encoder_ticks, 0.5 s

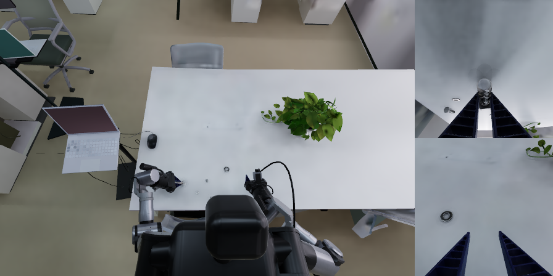R joints 7 -51 29 -133 9 48 -37, 365 -225 121, 81 13 -57, 16 -99 0, 46. L joints -16 20 12 -88 49 94 -7, 347 206 31, 9 -47 -88, 98 17 1, 19. Camera 48 51 1256, 45 -2 -89, -2 -100 1
2127,1465,2383,537,2147,2596,1633,46,1861,2276,2181,1045,2608,3122,1963,19

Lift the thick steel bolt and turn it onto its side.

2127,1465,2383,537,2147,2596,1633,47,1866,2294,2154,1064,2623,3094,1962,46
